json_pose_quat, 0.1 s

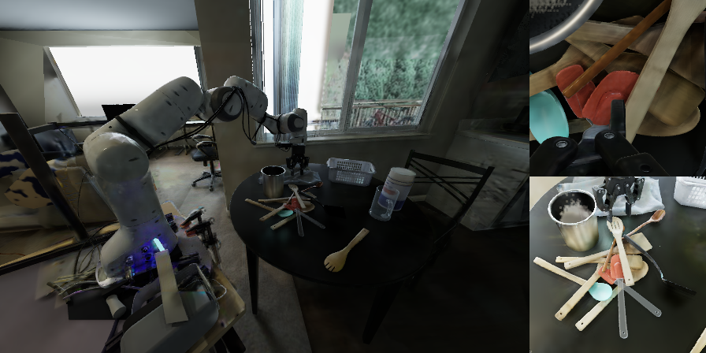R 722 -37 158, -20 -17 -96, 94 -31 -14, 59. Camera 11 -574 592, 58 67 -45, 75 -66 -3
{"arm": {"position": [0.722, -0.037, 0.158], "rotation": [0.012, 0.800, 0.585, -0.133], "gripper": 0.059}}

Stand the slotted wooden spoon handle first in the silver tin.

{"arm": {"position": [0.735, -0.042, 0.138], "rotation": [0.004, 0.858, 0.504, -0.097], "gripper": 0.060}}
